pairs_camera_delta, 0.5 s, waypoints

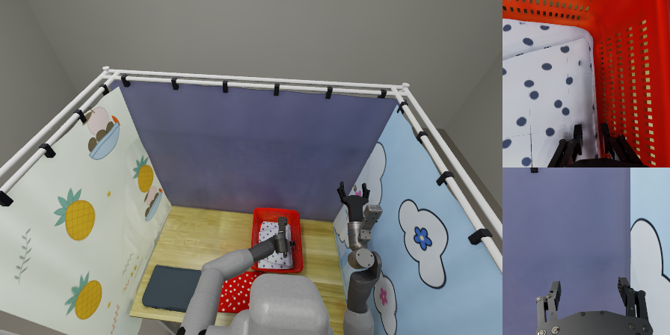R 373 66 902, 8 -90 42, 100 7 -4, 72. L 200 412 1320, 29 29 91, 95 -17 -25, 24. Camera 1283, 2 -68 -73

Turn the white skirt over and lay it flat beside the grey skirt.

R: position x=+0 y=+0 z=+0 | L: position x=+3 y=+5 z=+8 rotation rx=-0.2 ry=+0.1 rz=+0.2 grip=+1
